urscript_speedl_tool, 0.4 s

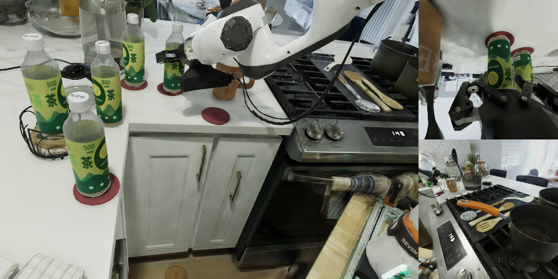R -56 353 801, -41 54 74, -88 0 -48, 88. Camera 461, 10 63 77, 99 -15 0

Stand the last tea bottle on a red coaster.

speedl(in_tool([0.000, -0.002, -0.091, 0.00, 0.00, 0.00]), a=5)
rq_move(0)
